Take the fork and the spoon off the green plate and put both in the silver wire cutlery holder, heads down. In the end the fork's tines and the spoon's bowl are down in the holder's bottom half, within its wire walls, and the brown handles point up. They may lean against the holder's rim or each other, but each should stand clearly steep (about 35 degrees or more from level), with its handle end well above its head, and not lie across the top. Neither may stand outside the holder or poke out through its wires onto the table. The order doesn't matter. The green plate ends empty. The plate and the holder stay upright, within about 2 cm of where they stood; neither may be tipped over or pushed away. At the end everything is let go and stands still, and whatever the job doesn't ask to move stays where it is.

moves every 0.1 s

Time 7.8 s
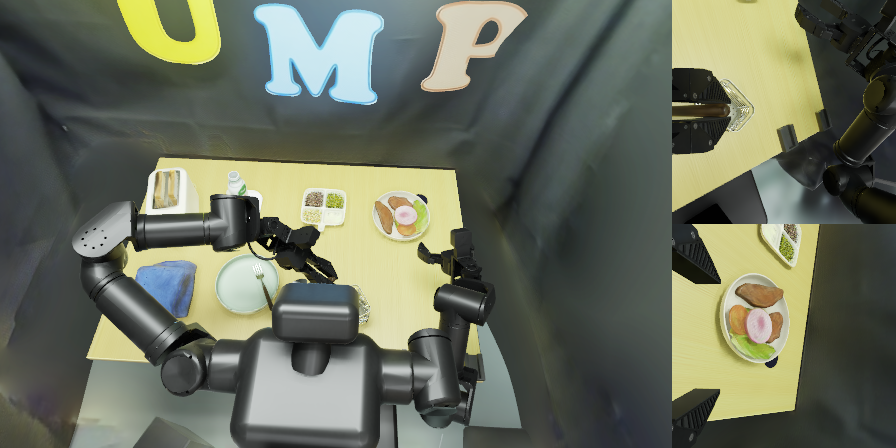C558 R580785417483557581598500521108e567779295 L500759368566574484470506405014e380692354

L529486503496491493490
L531486503495490492490
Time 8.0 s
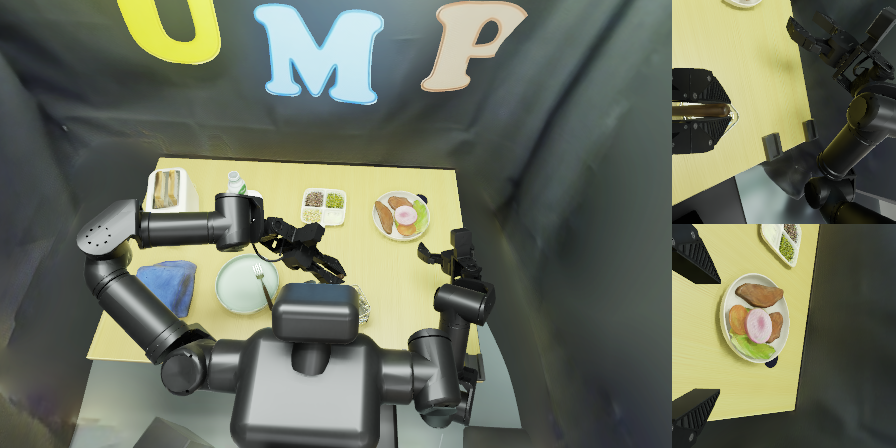C558 R580785417483557581598500521108e567779295 L507757369571569486477504403014e382692355

L526488502496492494490
L526488502495491493490
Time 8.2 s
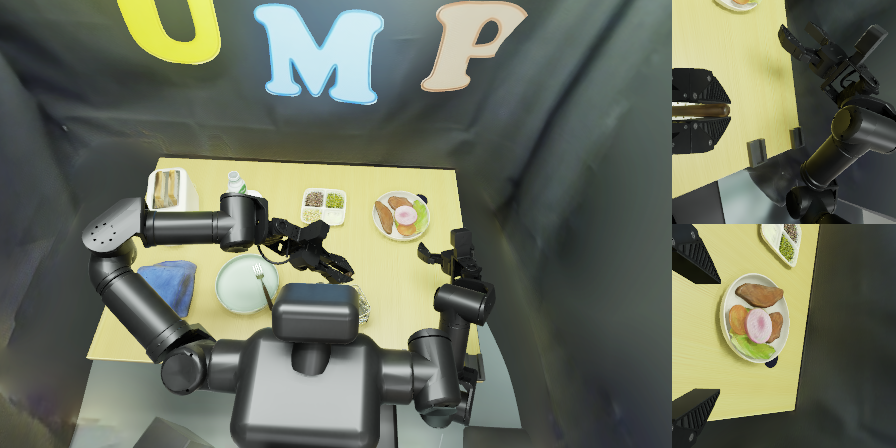C558 R580785417483557581598500521108e567779295 L511755369573567488482502402014e383692357

L532486503494489491490
L524491502496492494490
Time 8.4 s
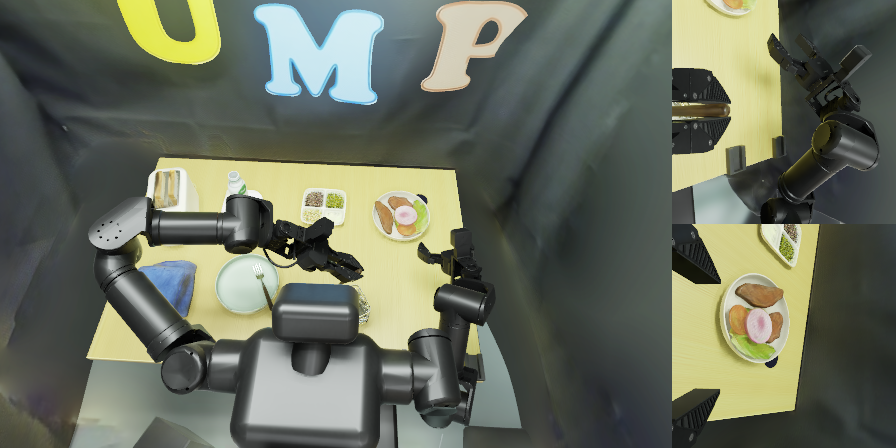C558 R580785417483557581598500521108e567779295 L518752370579561492492498400014e385694359

L522492501496493494490
L524490502496492493490
